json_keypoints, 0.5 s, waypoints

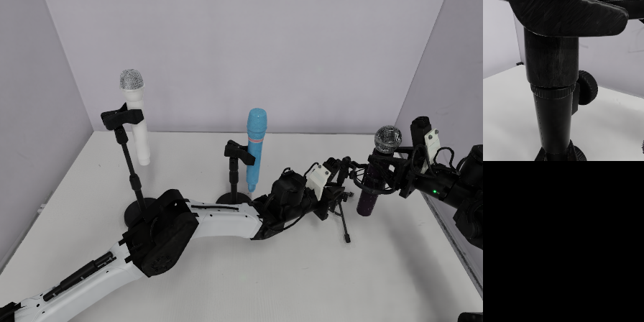R 327 -288 261, 75 66 -6, -66 75 1, 41. L 389 -247 100, 50 -86 -8, -87 -50 1, 14. Camera -182 8 680, 76 0 -65, 0 -100 1
{"right": {"points": [236.8, -367.1, 268.6, 346.9, -311.0, 260.8, 306.7, -265.2, 261.2]}, "left": {"points": [328.9, -143.8, 109.5, 374.0, -255.9, 100.1, 403.1, -239.1, 99.7]}}

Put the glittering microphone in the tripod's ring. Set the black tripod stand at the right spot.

{"right": {"points": [237.7, -369.8, 259.4, 335.1, -299.9, 248.1, 322.2, -284.7, 248.9]}, "left": {"points": [328.9, -143.8, 109.6, 379.9, -252.5, 100.0, 397.2, -242.5, 99.8]}}
